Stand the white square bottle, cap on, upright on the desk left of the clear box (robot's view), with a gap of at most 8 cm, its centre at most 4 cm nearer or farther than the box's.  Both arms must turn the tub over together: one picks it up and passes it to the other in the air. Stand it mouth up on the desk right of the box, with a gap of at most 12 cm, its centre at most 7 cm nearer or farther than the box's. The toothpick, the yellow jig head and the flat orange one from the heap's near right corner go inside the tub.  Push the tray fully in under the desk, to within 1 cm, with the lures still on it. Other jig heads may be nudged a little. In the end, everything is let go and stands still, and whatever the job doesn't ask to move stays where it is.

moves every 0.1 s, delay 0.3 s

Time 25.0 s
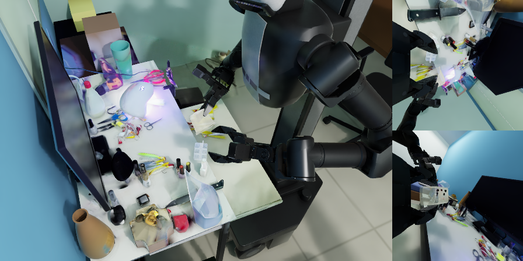C550 R502727456460506409458588524058e576677570 L510722427426541554514432572071e637684395

R487492497495504495490 L492497506512497498505
R487492496495503494490 L491496507512497498500
R488491496496503495490 L491497507512497499500
R487491497496504495490 L490496508512497499505
R488491496495504495490 L490497508512497498500
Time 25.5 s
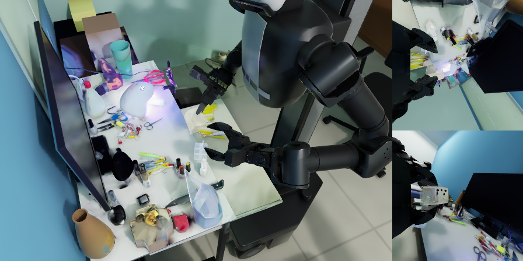C550 R495723454454503411470593519058e577679568 L505719429424531557509418556076e633688400

R488492496495504495490 L491497508512498499500e494504499
R488492496496503495490 L491498507511498499505e496502496
R489492496496503496490 L493499508510498498500
R490492497496503496490 L493498507509498499500
R492494497497502496490 L493498506508498499500
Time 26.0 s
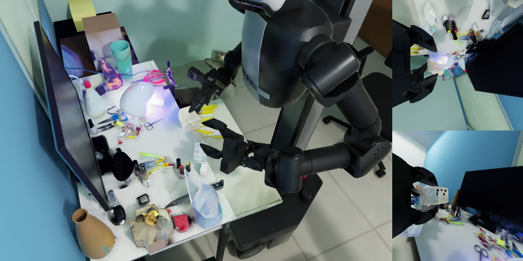C550 R489720453447502415482598513058e577682565 L500717433421519559505407536082e629692403

R493494497497502497490 L494498505508498499500e498501496
R492494498497502498490 L494498505507499500500e499499493
R493494498497502497490 L497500506506500499500
R494495498498502497490 L496499505506499499500
R495495498498501498490 L496499504505499499500
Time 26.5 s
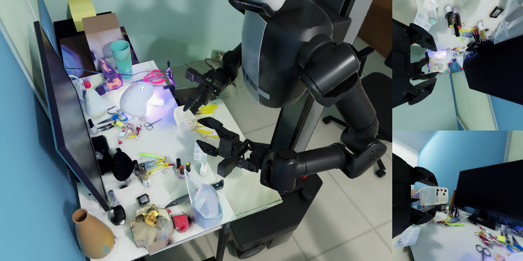C550 R484717452443500418489599508058e578683562 L496715435419511558503403522085e628693404

R495495498498501499490 L496499504505499499500e499500496
R496496498 L497499504504499500500e500498493
R497497498499501498490 L499501505503500500507
R496496498498501498490 L498500505504500499507
R496495498498501498490 L497499503505499499506
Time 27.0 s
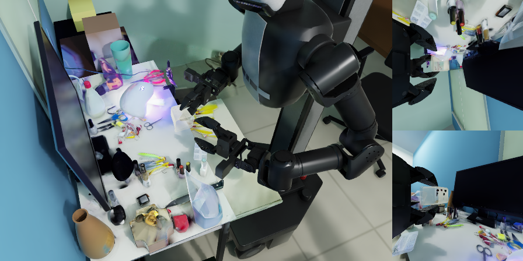C550 R482716451441500419493600505058e578684561 L494714436418507557502401514085e626693403

R496496498498501498490 L497498504504499500500
R496496498498501499490 L497499504504499500500e499500496
R496496498498501499490e494502502 L496498504505499500500e499499494
R496497498498501498490e494501503 L498500505504500499500
R497497497499501498490 L498499504504500499500
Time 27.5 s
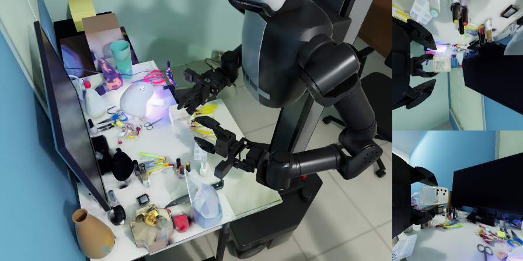C550 R480715451439500421497600503058e578685560 L493714437417503556501400507091e626694403

R497497497499501498490 L497499503504499499500
R498496498 L498500503
R499497499 L500500502e500500497
R500498499 Le500499496
L501500502
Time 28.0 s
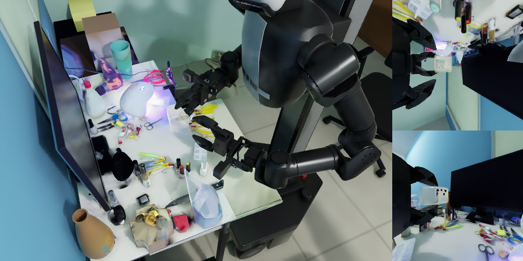C550 R478714450437501422501600500058e577686560 L492713439417500555500400501091e625694402

hold
hold
hold
hold
hold
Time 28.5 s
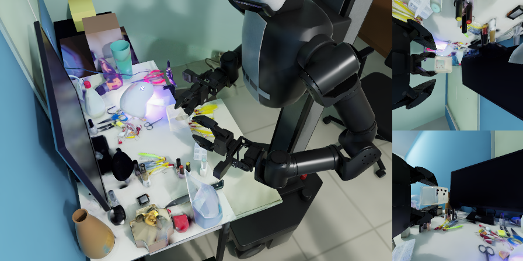C550 R478714450437500422501600500058e577686560 L491713439416500555500400500091e625694402

hold
L495500503
L491500506
L490500507
L491501506
L491501505e493503494
L492501504e493502492
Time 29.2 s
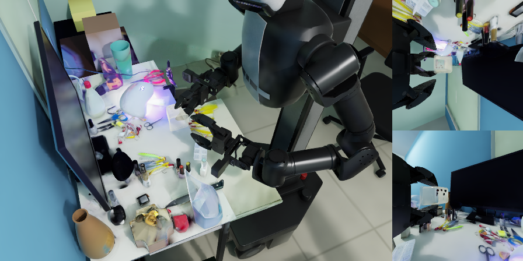C550 R478713450438500422501600500058e577686559 L489713441417500555500400500091e624695402

L495501505
L495501504
L494501503
L494501503
L495501503e495501494
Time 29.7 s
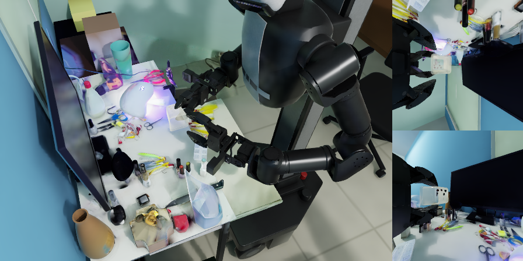C550 R478713450438500422501600500058e577686559 L486713443417500555500400500091e621696401

L495501503e496500493
L497501504
L496500503
L496501502
L495501502
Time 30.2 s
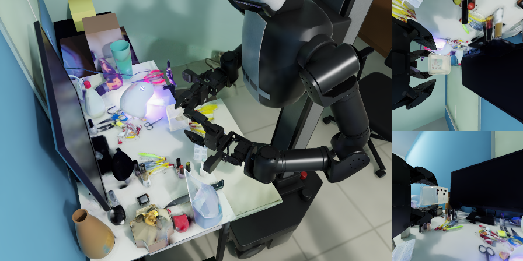C550 R478713450438500422501600500058e577686560 L483713445416500555500400500091e619697400

L495501502
L495501502
L496501502e495501494
L496501502e495500493
L497501503
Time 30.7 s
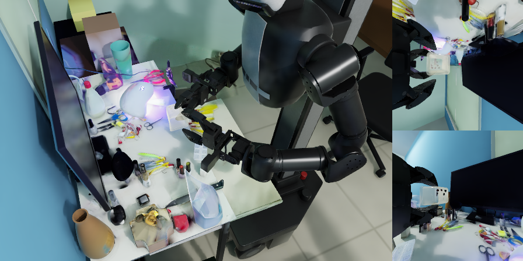C550 R478713450438500422501600500058e577686560 L482713446417500555500400500091e617698401

L498501502500501500460
L499501500500500500460
L500501500500500500460
L500501500500500500460
L500499500500500500460
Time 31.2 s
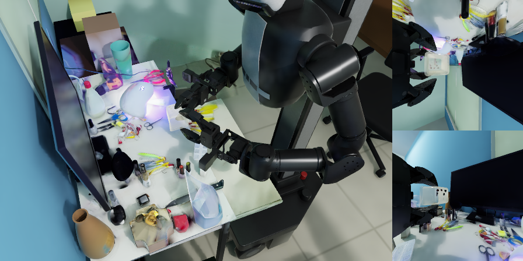C550 R478713450438500422501600500058e577686560 L480713447417500555500400500079e616698399

L500499500500500500460
L500500500500500500460
hold
hold
hold
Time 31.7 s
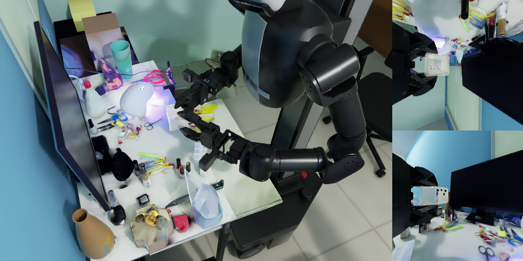C550 R478713450437500422500600500058e577686560 L480714447417500555500400500066e616698399

hold
R500501500500500500524
R500501500500500500524
R500501500500500500521
R499499501500500501510
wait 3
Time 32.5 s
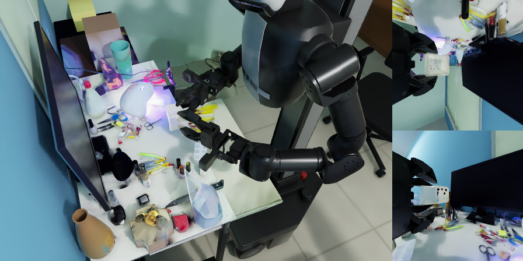C550 R478714450438500422501600500080e577686560 L480713447417500555500400500066e616698399

hold
R503499505 L501500499
R507500509 L502500499
R510501512 L502500498
R510501512 L502500497
R510500512 L503500497
R510500512 L503500498
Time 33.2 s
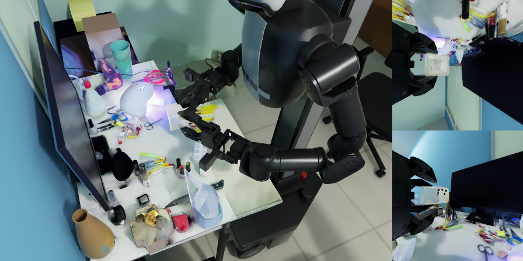C550 R480713452438500422499600500081e578684561 L480713447417500555500400500066e616698399

R509500511 L503501498
R507501509504499501500 L502504502494504502490
R506502508508496504500 L501508505487509505490
R505501508509495505492 L499508506485511506490
R505502507510495505492 L499509507485510505490
